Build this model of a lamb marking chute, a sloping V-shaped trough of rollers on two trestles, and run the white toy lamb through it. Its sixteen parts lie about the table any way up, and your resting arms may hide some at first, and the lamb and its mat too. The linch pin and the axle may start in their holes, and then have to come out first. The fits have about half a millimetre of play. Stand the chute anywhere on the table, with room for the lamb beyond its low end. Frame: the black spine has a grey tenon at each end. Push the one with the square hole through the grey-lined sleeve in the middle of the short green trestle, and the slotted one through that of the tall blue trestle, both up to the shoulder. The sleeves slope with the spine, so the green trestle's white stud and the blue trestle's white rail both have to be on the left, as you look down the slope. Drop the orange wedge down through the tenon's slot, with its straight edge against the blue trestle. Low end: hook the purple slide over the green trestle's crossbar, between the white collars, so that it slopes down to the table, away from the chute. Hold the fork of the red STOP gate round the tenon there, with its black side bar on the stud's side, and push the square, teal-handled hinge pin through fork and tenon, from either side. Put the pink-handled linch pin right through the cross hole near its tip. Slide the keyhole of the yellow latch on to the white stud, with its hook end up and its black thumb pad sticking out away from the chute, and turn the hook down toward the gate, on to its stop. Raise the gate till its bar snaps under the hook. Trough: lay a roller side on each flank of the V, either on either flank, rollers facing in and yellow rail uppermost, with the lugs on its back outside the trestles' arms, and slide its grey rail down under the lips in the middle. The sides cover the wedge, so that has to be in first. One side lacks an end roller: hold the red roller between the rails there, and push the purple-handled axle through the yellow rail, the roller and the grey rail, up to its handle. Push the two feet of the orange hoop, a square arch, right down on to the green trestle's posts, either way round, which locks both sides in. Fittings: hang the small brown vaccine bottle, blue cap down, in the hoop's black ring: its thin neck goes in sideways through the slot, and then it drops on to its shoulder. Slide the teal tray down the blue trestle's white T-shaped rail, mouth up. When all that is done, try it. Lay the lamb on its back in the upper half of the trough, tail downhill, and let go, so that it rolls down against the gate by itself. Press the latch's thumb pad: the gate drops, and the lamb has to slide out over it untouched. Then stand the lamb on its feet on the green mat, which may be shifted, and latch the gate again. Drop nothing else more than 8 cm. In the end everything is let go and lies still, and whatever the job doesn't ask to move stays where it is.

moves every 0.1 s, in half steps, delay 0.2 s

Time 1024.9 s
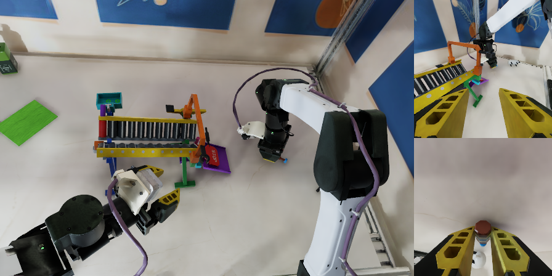C557 R573673349523596488545501589021 L499628307573517566567500426046

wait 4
R491484496501502506490
R482466491502502512490
R462450485509504527490
R445432480517506537490
R430414477526508550490
R421402483535510556490
R415404482536510558490
R415410480534510559490
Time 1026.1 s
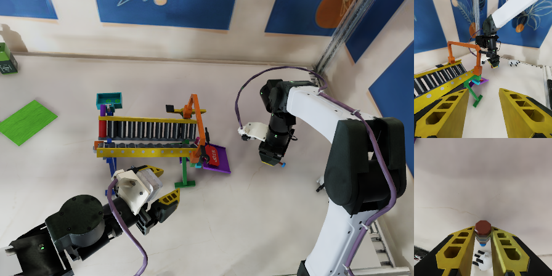C557 R567666342507599492547503588021 L499628307573517566567500426046

R413414480534512559490
R412414478534512559490
R414410478534512561490
R413406480534512561490
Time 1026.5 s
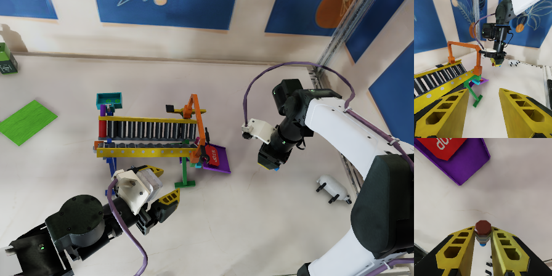C557 R559657335485599505550503587021 L499628307573517566567500426046

R411404481534510563490
R411402481534510563490
R411398481534510563490
R413396482534510563490
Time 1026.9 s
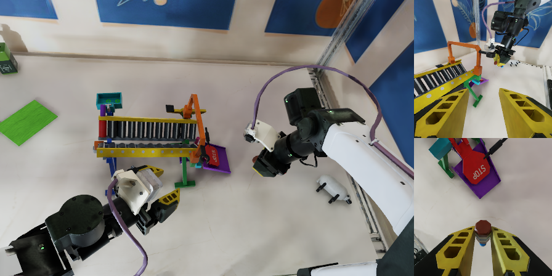C557 R551649328464591518554505584021 L499628307573517566567500426046

R415392482537510564490
R417390481537510564490
R419386481537510564490
R421380483537510564490
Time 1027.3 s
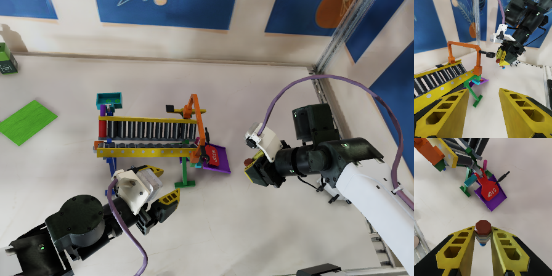C557 R542641321447578532558506581021 L499628307573517566567500426046

R426376484539510564490
R430372483539512566490
R432366485541512565490
R438362485543514567490
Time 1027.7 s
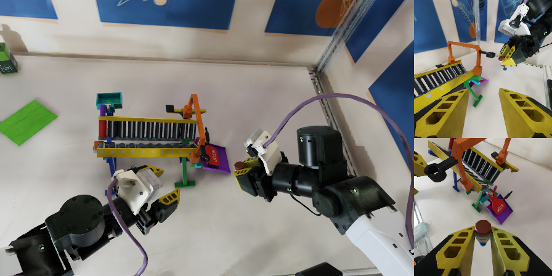C557 R533633315433559544560509579021 L499628307573517566567500426046

R442362487543514565490
R446362486543514565490
R455372490538510558490
R466382494532508551490
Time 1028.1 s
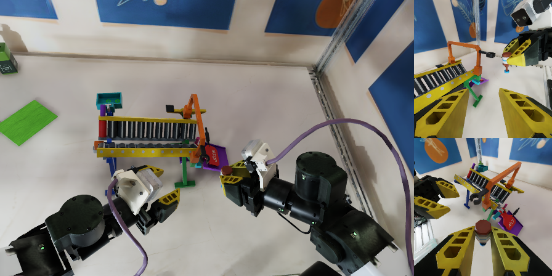C557 R523626309423538552560512579021 L499628307573517566567500426046

R477392498529506543490
R481398496526502540490
R486410501523502532490
R489418506517500527490
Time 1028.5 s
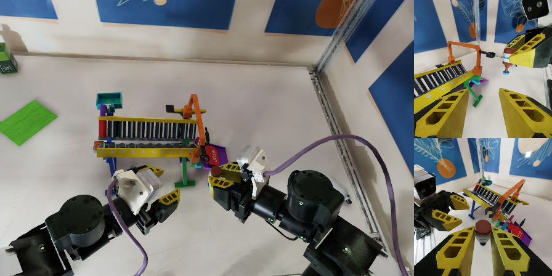C557 R518622307421525555559512580021 L499628307573517566567500426046

R489428508515498524490
R488436511512498522490
R487436509512496520490
R491432504514496522490
